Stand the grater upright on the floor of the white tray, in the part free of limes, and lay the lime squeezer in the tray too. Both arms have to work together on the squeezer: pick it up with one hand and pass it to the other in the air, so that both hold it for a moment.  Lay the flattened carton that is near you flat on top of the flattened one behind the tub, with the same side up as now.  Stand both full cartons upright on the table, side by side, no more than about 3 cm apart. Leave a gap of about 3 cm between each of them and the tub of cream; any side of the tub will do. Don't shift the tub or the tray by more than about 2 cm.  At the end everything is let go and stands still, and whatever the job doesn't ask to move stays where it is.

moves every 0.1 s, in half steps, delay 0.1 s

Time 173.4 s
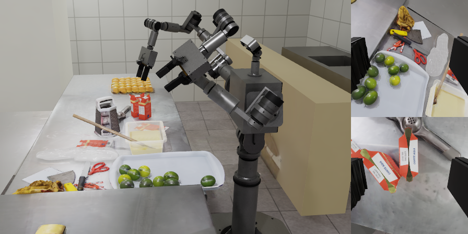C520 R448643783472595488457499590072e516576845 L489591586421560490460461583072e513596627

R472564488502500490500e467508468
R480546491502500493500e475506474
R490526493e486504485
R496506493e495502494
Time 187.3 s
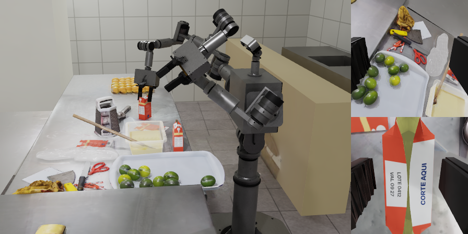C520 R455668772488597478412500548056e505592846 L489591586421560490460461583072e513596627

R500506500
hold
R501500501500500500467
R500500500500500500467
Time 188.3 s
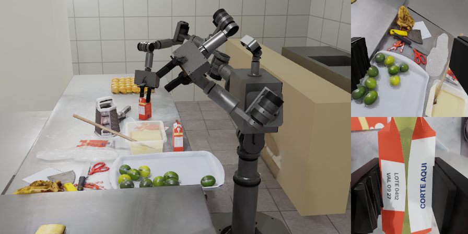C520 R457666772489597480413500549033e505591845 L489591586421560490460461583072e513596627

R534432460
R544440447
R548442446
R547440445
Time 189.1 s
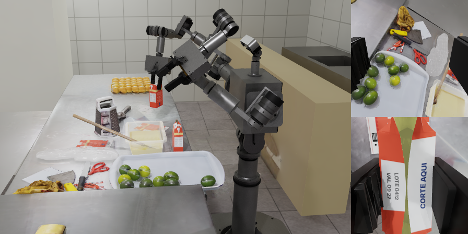C520 R476641750488597479413500549033e504581833 L489591586421560490460461583072e513596627

R525466468
R506492492
hold
hold
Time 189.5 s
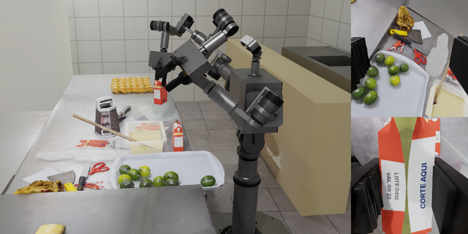C520 R479638747488597479412499548033e504578830 L489591586421560490460461583072e513596627

hold
hold
R506504489499496499490e500498494
R521512461499486496490e496490473
R539524430502474493490e493480443
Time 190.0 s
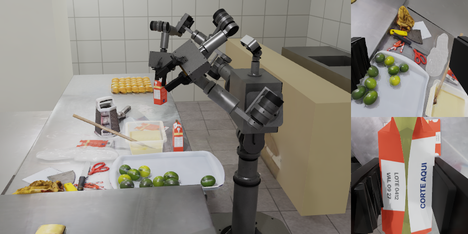C520 R482640741492597477409502542033e504576823 L489591586421560490460461583072e513596627

R556536403502464493490e495472416
R564544387502458493490e503468398
R567550384502458493490e512468384
R561552387500462497490e523472382
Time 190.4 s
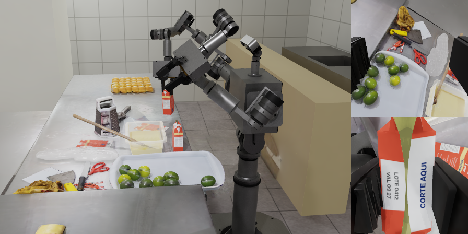C520 R493648719503597476402507516033e505571807 L489591586421560490460461583072e513596627

R551554394500466503490e532476382
R541550404500470508490e538482392
R528544422498476510490e538488409
R517534442500482508490e534492432
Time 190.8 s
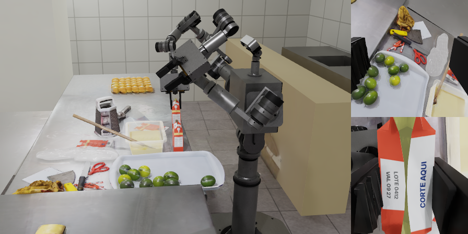C520 R503659696505597475400502491033e511567784 L489591586421560490460461583072e513596627

R509520469500490506490e521496458
R503508489e509500486
hold
hold
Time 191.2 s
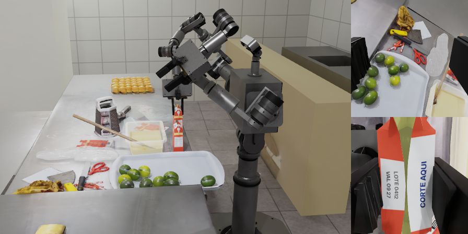C520 R503660694503597475401500488033e514567778 L489591586421560490460461583072e513596627

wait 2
R497510494
R495520489
R493524487
R493524487e472532491
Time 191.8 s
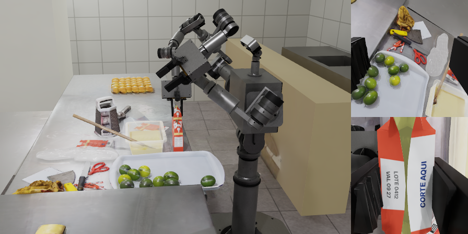C520 R502664691503597475401500488033e512569776 L489591586421560490460461583072e513596627

R493524487e471534492
R493520487
R493518490
R495518489
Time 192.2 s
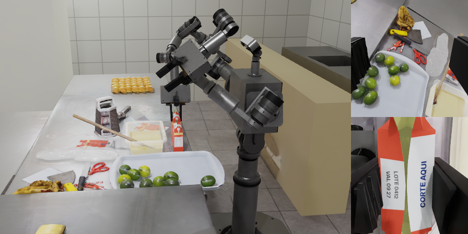C520 R501668689503597475401500488033e509573774 L489591586421560490460461583072e513596627

R497512491
R499508496
R499504499e489512500
R500502500e489512503
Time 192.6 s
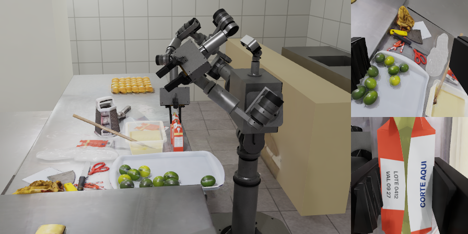C520 R500670687503597475401500487033e508575773 L489591586421560490460461583072e513596627

R500502500500500500523
R500502500500500500523
R500500500500500500507
hold
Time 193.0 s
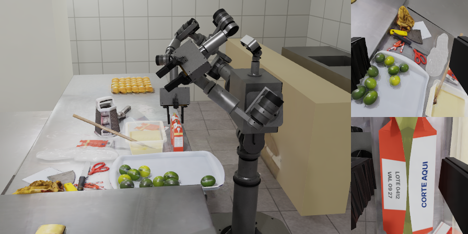C520 R500670687503597475401500487056e508575773 L489591586421560490460461583072e513596627

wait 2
R500464500
R500428500
R499416496
R500418497
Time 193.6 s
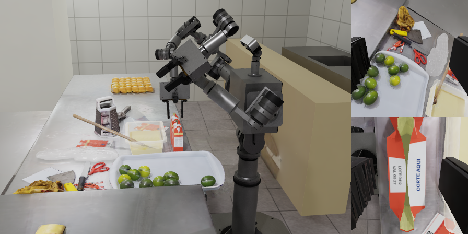C520 R500658688503597475401500488056e510573774 L489591586421560490460461583072e513596627

R500454497
R499488499
hold
hold
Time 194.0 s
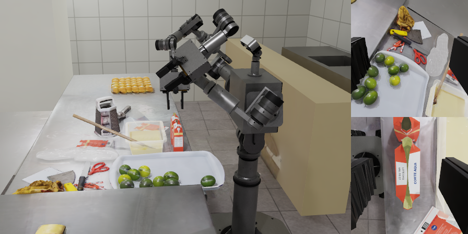C520 R500651686503596474401500488056e510571776 L489591586421560490460461583072e513596627

R486498505e496504504
R444494520496502498500e478510523
R390490546492508497500e458522551
R342496583490512495500e443534576
R311508624489514497500e438544597
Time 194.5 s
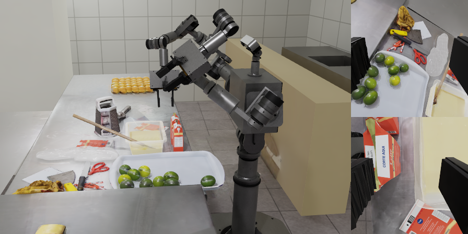C520 R479650697504595469400501491056e504575786 L489591586421560490460461583072e513596627

R300526667490518498500e442552613
R306544711493520498500e454558623
R326558747497522500500e468558626
R360566765503522500500e485554621
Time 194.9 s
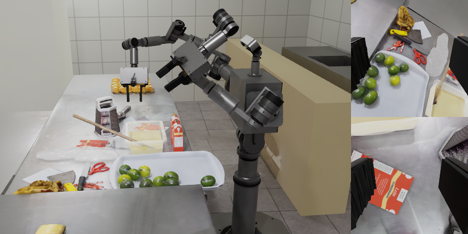C520 R434660747499593464400501505056e495587813 L489591586421560490460461583072e513596627

R402566758506520500500e500548608
R440558733506520500500e509538594
R469542683506514500500e512526571
R487524609506508500500e509514538
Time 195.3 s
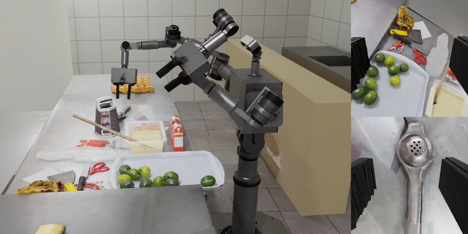C520 R422670791495595470401500517056e494594829 L489591586421560490460461583072e513596627

R498510538e503506511
R498502507
hold
hold
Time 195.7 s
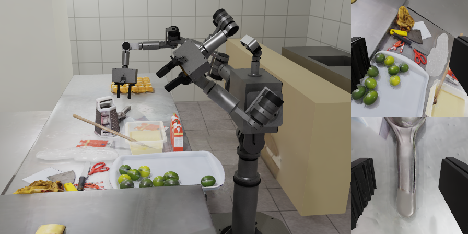C520 R422671796495595471402500518056e495595833 L489591586421560490460461583072e513596627

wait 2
R503510506
R504520510
R505524511
R504524516
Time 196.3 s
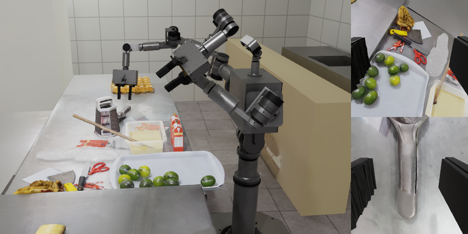C520 R423675797495596471402500517056e495596834 L489591586421560490460461583072e513596627

R504524516
R504524513
R504524513
R504516510
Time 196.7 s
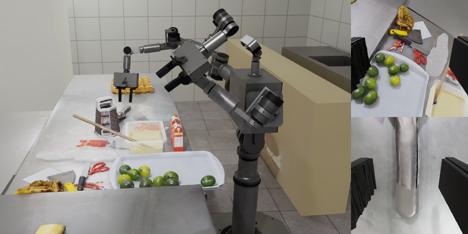C520 R424680800495596471402500517056e496598836 L489591586421560490460461583072e513596627

R504516510
R503522511
R504526513
R505524514
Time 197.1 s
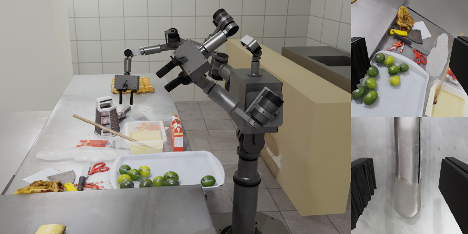C520 R425684802495596471402500517056e496599838 L489591586421560490460461583072e513596627

R504524516
R502524514
R504524513
R504516510
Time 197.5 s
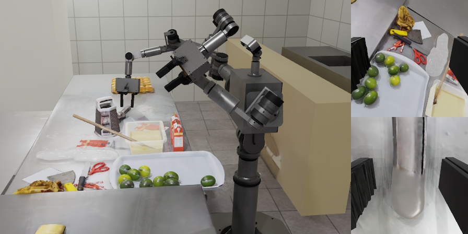C520 R425690805495596471402500517056e496601840 L489591586421560490460461583072e513596627

R504514507
R503516509
R503512509
R501508504
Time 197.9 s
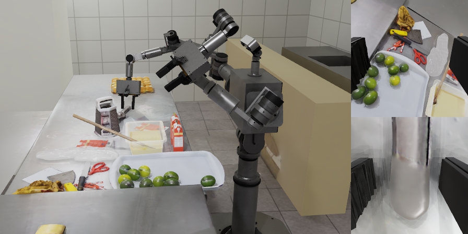C520 R426693807495596471402500517056e497602841 L489591586421560490460461583072e513596627

R500504503
R500502503
R500502500500500500460
R500500500500500500460
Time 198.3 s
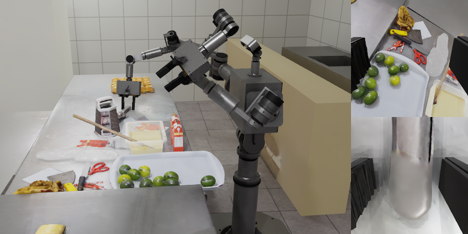C520 R426693807495596471402500517033e497602841 L489591586421560490460461583072e513596627

R500500500500500500467
R500500500500500500468
R500500500500500500468
R507460502
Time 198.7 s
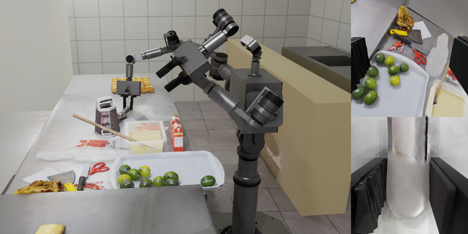C520 R426693807495596471401500517032e498601842 L489591586421560490460461583072e513596627

R511420503
R520410486
R533416471
R536416466
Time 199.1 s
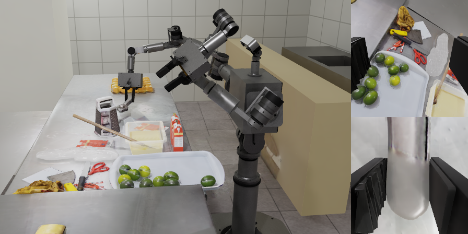C520 R432674804496596472401501517032e503593844 L489591586421560490460461583072e513596627

R535414464
R536416466e527474513
R536416468e525478512
R535418467
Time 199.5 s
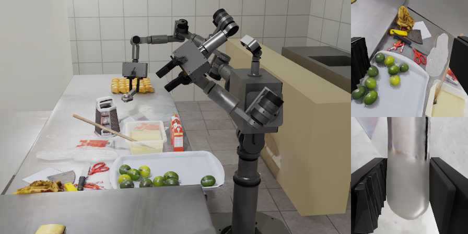C520 R441657797496596472402501517032e508586846 L489591586421560490460461583072e513596627

R536418466
R536418466
R536418466
R519454479
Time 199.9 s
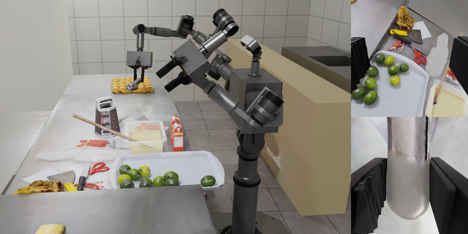C520 R448641791495596471402501518032e511582847 L489591586421560490460461583072e513596627

R503488494
hold
hold
hold
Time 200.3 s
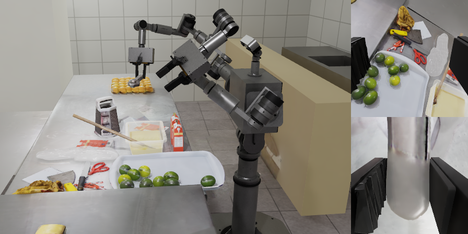C520 R449640790495596471401500517032e512581846 L489591586421560490460461583072e513596627

hold
R499498493e497500497
R492494471497502500490e489500486
R489488445497506500490e478500471
R490486416497508500490e469500455
